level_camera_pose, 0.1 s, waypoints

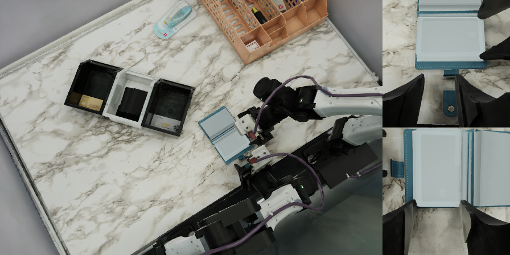R 171 1029 250, -64 67 -37, -55 -7 83, 57. L 157 1022 161, -50 42 76, 84 2 54, 39. Camera 1062, 0 97 25, 100 0 0
R543757312436567463445493583057 L539755290450542576584502554039

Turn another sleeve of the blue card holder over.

R542756313444567451445514582046 L539755290451543576584501554038
